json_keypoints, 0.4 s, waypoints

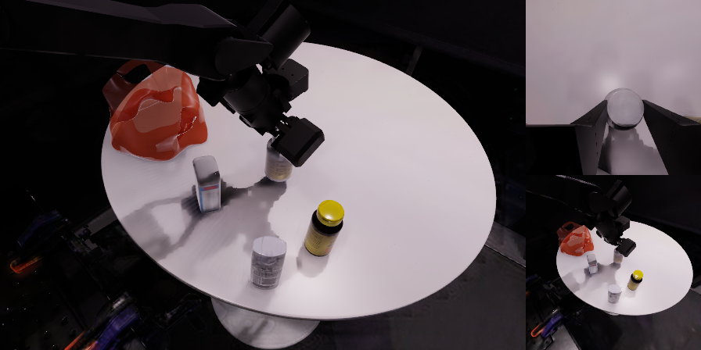R 564 -30 128, 56 -2 -83, -5 -100 -1, 35. Camera 252 -286 478, 48 45 -75, 73 -68 6
{"arm": {"points": [496.7, -27.7, 227.1, 565.0, -2.7, 127.9, 562.5, -57.2, 127.4]}}

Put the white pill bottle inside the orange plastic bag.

{"arm": {"points": [450.2, 54.1, 342.5, 513.7, 86.1, 243.4, 519.8, 42.6, 243.0]}}
